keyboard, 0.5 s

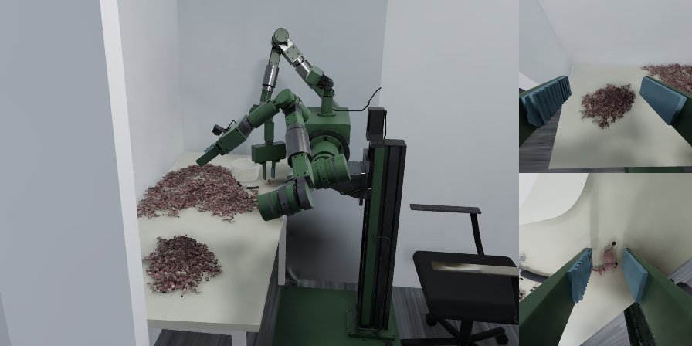R 42 780 2098, 0 100 0, 90 0 44, 35. L -153 435 1329, -78 62 11, 14 1 99, 86. Camera 811, 0 34 94, 100 0 0

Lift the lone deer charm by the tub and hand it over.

R> f16 w3 e1 x9
